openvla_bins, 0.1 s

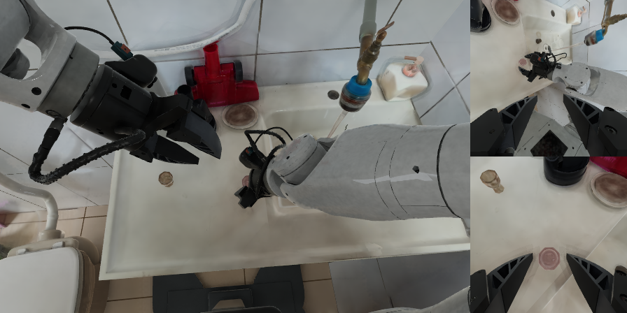R 40 67 636, -32 15 94, 65 -68 33, 59. L -45 -2 367, 66 39 64, 74 -22 -63, 56. Camera 629, 0 -44 -90

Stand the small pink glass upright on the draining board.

131 124 113 128 128 128 170 128 128 128 128 128 128 159
